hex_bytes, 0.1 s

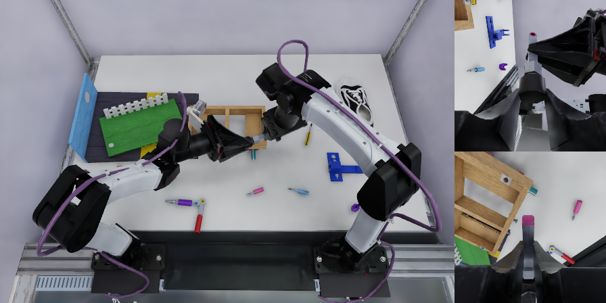R 98 761 473, 0 96 27, 41 24 -88, 12. L 25 757 441, 89 16 42, 17 -99 1, 30. Camera 955, -2 88 48, 100 2 0

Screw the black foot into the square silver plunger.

800800800800800800FFF8097FE7FD8058028EBC96
